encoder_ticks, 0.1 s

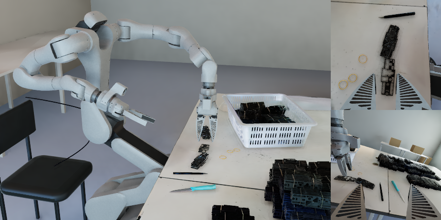R joints -155 6 5 -168 -19 -23 17, 369 -254 212, 94 1 -34, 11 -95 29, 119. L joints -3 18 100 -74 -46 56 -45, 564 -20 65, 4 -23 -97, -98 -18 0, 55. Camera 959 -1668 824, -32 88 -34, 94 34 0
287,2117,2106,136,1827,1784,2240,119,2014,2254,3184,1207,1520,2685,1539,55

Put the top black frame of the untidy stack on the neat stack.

287,2117,2106,136,1827,1784,2240,119,2058,2322,3194,1171,1546,2561,1543,57
